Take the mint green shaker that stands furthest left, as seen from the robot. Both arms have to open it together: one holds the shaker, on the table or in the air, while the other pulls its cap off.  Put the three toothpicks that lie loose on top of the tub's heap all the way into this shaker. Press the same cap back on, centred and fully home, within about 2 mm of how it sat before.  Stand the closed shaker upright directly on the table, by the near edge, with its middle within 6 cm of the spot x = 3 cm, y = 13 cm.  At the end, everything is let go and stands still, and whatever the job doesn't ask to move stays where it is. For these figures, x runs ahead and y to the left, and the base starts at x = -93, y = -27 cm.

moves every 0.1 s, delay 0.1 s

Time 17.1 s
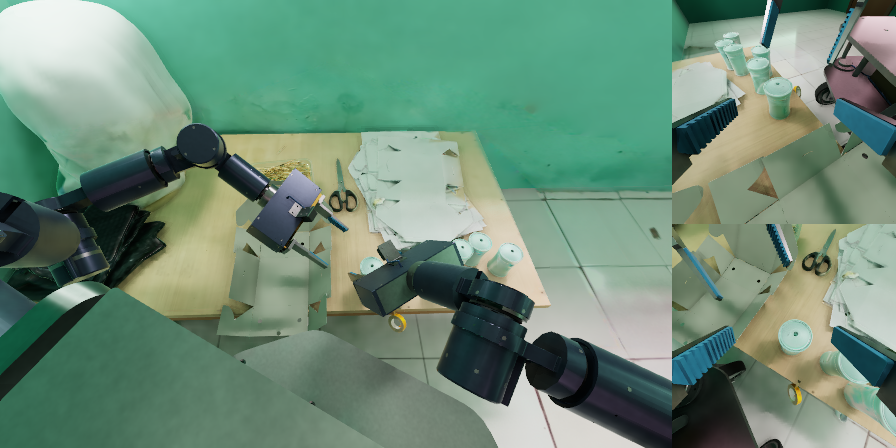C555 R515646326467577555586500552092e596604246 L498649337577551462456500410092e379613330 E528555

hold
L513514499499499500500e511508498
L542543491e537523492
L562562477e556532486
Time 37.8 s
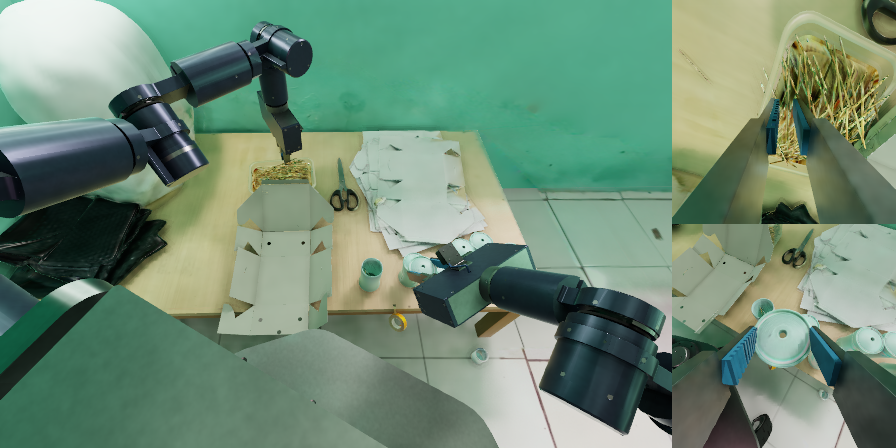C555 R537638319468577554586500551047e614604239 L464658411500600500546500411013e425579354 E528555

L500502499
L501504499
L501504499
L500504499499500499500
L500503500499500499487
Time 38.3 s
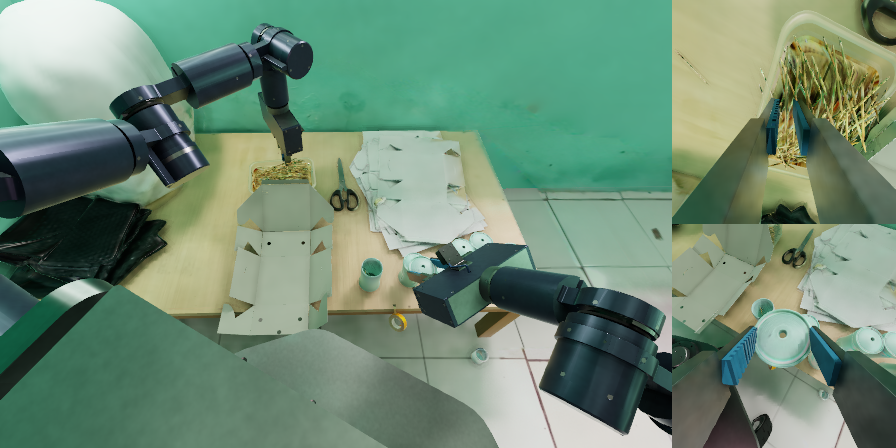C555 R537638319468577554586500551047e614604239 L464659411500600500545500411013e426579354 E528555

L500501500500500500487
hold
hold
hold
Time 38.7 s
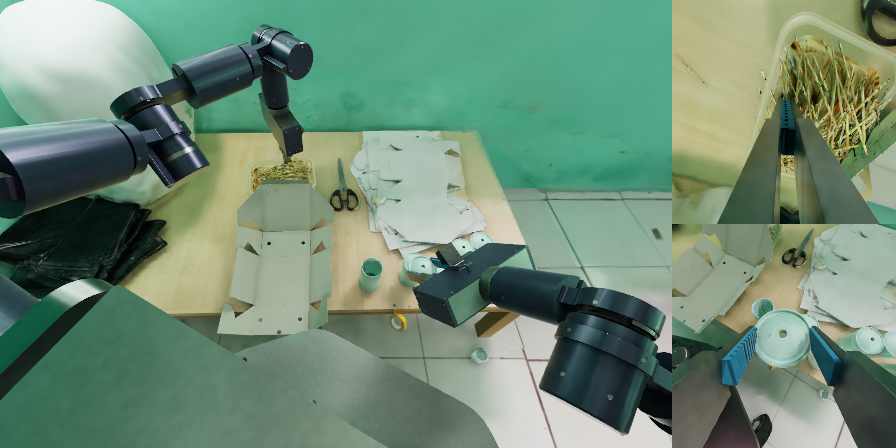C555 R537638319468577554586500551047e614604239 L465659411501600500545500411000e426579354 E528555

L500496500
L500491500
L503482496
L507474491
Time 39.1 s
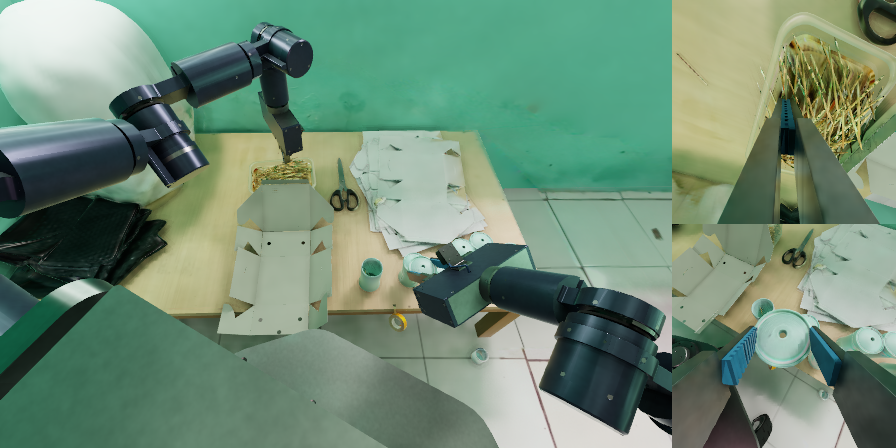C555 R537638319468577554586500551047e614604239 L465657410500600499545499411000e425579354 E528555

L510472484500504498500
L513473480500508496500
L513480479500512494500
L514483479501515493500e487516497
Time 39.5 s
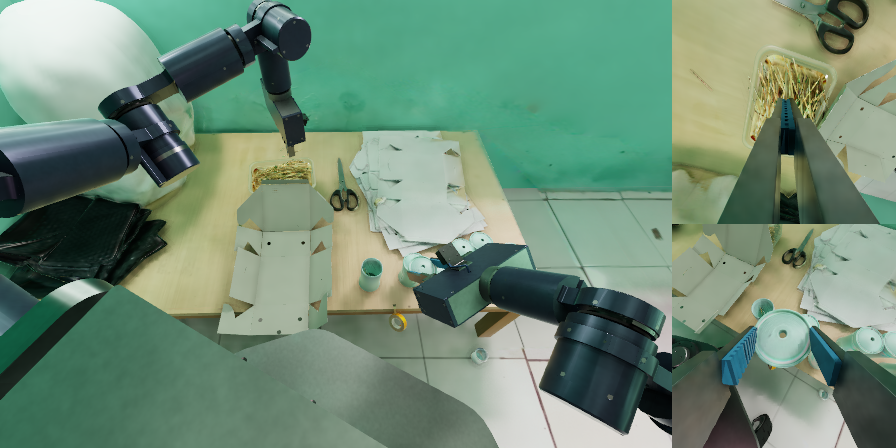C555 R537638319468577554586500551047e614604239 L470645403505600500537498407000e420580354 E528555

L512484479501516493500e489515497
L513484479501516492500
L513484480501515492500
L513484480501515493500
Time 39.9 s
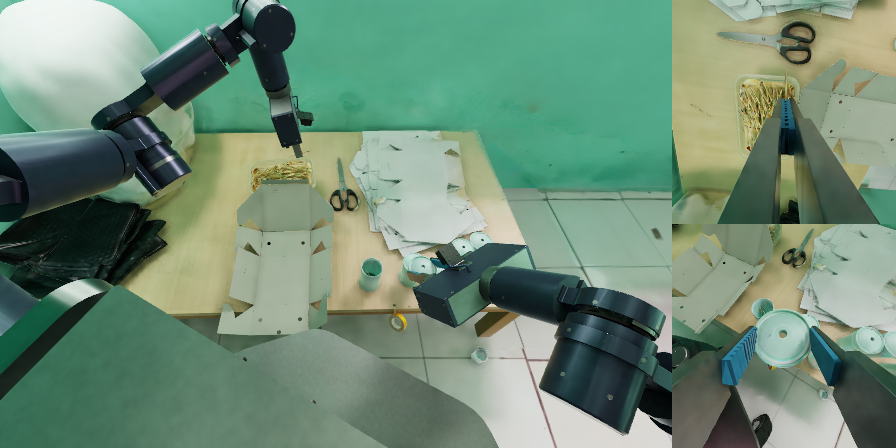C555 R537638319468577554586500551047e614604239 L476637394516599499514497401000e415585353 E528555

L514484479500516493500
L514484479500516492500
L514483480501515492500
L514483480501515492500
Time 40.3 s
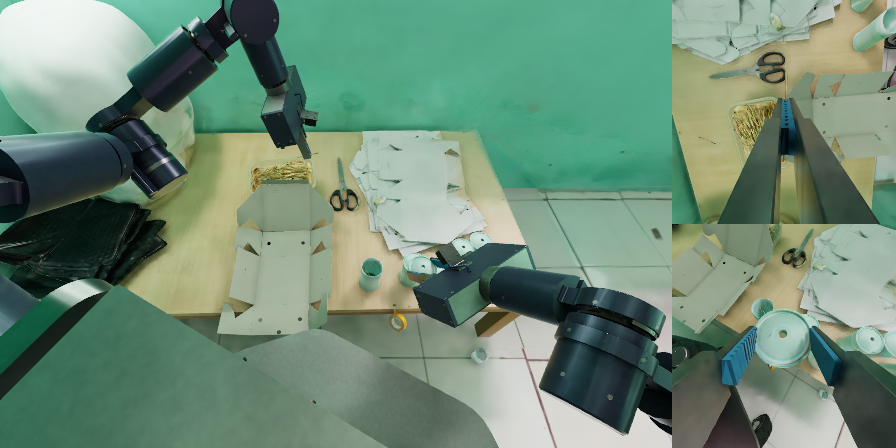C555 R537638319468577554586500551047e614604239 L482630386527596495490497401000e413586353 E528555

L510487483501513494500
L507491487500509496500
L504496494500504498500
hold
